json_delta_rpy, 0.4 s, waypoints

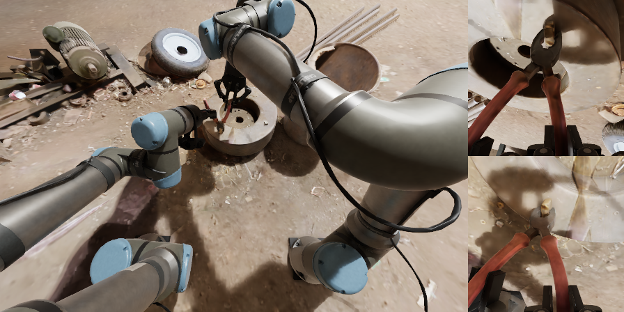R 498 0 265, -49 23 -84, -13 -97 -18, 16. L 495 78 246, 71 -26 -65, 15 96 -23, 14. Camera 70 -37 747, 43 3 -90, 1 -100 -2

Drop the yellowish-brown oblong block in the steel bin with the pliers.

{"right": {"position": {"x": 1.4, "y": 4.9, "z": 1.9}, "rotation": {"roll": -2.8, "pitch": 0.3, "yaw": 0.2}, "grip": 0.19}, "left": {"position": {"x": -0.9, "y": -4.2, "z": 1.8}, "rotation": {"roll": 2.4, "pitch": -0.3, "yaw": -0.3}, "grip": 0.00}}
